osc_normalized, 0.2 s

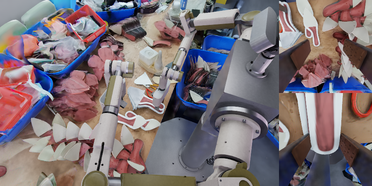R 322 -84 50, 0 3 -100, -11 -99 -3, 54. L 463 167 280, 0 0 -100, 5 100 0, 68. Camera 175 547 1073, 24 -53 -81, -91 -41 0

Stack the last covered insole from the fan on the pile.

[-0.002, 0.002, -0.014, 0.000, 0.000, 0.000, 0.41, 0.000, 0.000, 0.000, 0.000, 0.000, 0.000, -0.61]
